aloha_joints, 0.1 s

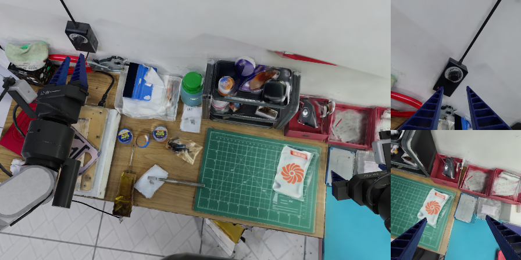R joints 2 -59 -19 -139 -62 84 -73, 342 -318 186, 55 15 -82, 27 -96 0, 103. L joints -3 66 -27 -120 -52 42 -49, 495 316 241, 100 0 0, 0 -86 51, 41. Camera 168 9 961, 27 3 -96, 13 -99 0
[-0.054, 1.154, -0.472, -2.102, -0.901, 0.734, -0.852, 0.40, 0.042, -1.035, -0.324, -2.424, -1.082, 1.472, -1.268, 1.00]

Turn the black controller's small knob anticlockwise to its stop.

[-0.073, 1.147, -0.474, -2.085, -0.892, 0.727, -0.848, 0.40, 0.042, -1.035, -0.324, -2.424, -1.082, 1.472, -1.268, 1.00]
